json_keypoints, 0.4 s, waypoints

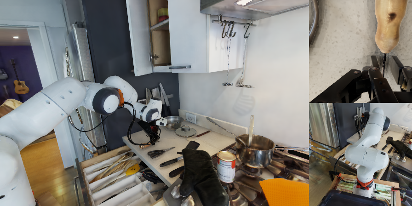R 752 94 19, 2 21 -98, 34 92 21, 23. Camera -3 -570 566, 75 61 -24, 61 -79 -9
{"arm": {"points": [749.8, 68.3, 136.2, 745.0, 74.0, 14.5, 759.4, 113.2, 23.3]}}

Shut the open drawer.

{"arm": {"points": [700.8, 94.2, 194.1, 692.5, 90.9, 72.6, 706.8, 130.2, 77.9]}}
